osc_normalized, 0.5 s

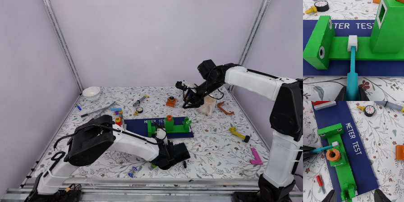R 375 -147 185, 14 59 -79, 97 -24 0, 48. L 258 -21 29, 85 6 -52, 6 -100 -1, 13. Camera -173 6 660, 77 2 -64, 1 -100 -2

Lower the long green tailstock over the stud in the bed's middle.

[0.000, 0.000, 0.000, 0.000, 0.000, 0.000, -0.09, 0.020, -0.004, 0.002, -0.002, 0.001, 0.004, 1.00]
